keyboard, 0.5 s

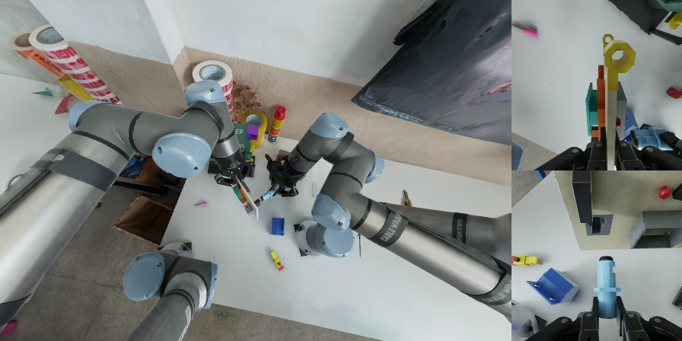R 112 561 148, -29 91 -29, -52 10 85, 21. L -18 511 156, 22 92 -31, 84 -2 54, 8. Camera 762, 7 92 38, 100 -7 0

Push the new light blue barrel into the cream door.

R> x21 L> x8
